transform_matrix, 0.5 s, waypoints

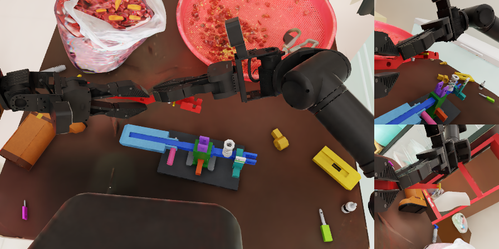R 453 52 214, -14 95 -28, 85 -3 -53, 14. L 438 92 203, 32 -86 -40, -51 20 -84, 28. Camera 73 -45 819, 45 4 -89, 9 -100 0
right matrix: 0.510 0.848 -0.143 0.453 0.315 -0.029 0.949 0.052 0.801 -0.529 -0.282 0.214; gripper: 0.014
left matrix: -0.802 -0.507 0.316 0.438 -0.466 0.199 -0.862 0.092 0.374 -0.839 -0.396 0.203; gripper: 0.028

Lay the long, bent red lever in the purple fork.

right matrix: 0.342 0.938 -0.049 0.422 0.378 -0.089 0.921 -0.005 0.860 -0.334 -0.385 0.208; gripper: 0.000
left matrix: -0.750 -0.622 0.227 0.397 -0.448 0.224 -0.866 0.104 0.487 -0.750 -0.446 0.224; gripper: 0.034
